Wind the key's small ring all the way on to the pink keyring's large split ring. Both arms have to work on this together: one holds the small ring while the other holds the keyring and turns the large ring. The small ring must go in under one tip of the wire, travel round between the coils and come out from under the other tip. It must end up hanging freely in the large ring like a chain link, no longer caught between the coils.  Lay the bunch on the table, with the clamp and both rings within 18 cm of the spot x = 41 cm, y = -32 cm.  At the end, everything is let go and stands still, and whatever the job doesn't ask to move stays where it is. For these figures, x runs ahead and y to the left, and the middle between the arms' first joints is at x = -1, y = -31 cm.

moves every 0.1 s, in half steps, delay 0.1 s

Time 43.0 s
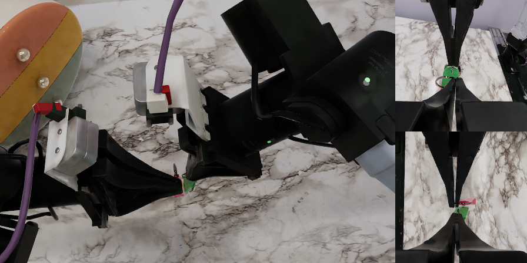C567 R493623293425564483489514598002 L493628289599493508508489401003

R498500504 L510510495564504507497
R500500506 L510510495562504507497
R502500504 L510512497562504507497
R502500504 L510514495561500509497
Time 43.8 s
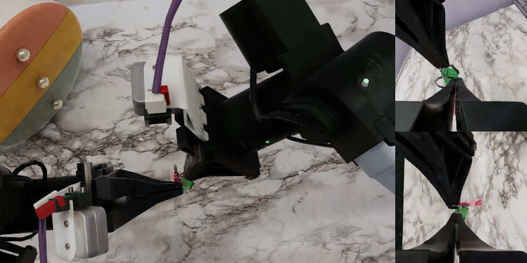C567 R492623293424563483489513599002 L493631289600496505506545411003

R510502503 L507514507559490509497
R510502503 L509508507546494508497
R510502503 L507506507530496504497
R510502503 L508504505516498503497
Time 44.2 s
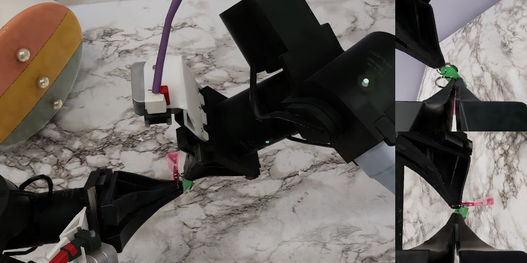C567 R492623293424563483489513599002 L493633290600498508507565425003

R510502501 L508504503508498503497
R508502501 L508504501
R506502498 L508504499
R506502498 L508504499
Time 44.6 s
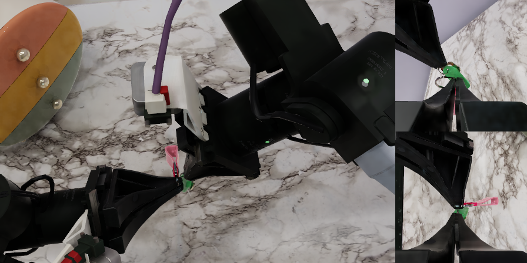C567 R492623293424563483489513599002 L494633291600499510508569428003

R504502496 L506502498
R504500496 L504502496
R502498496
R502494496
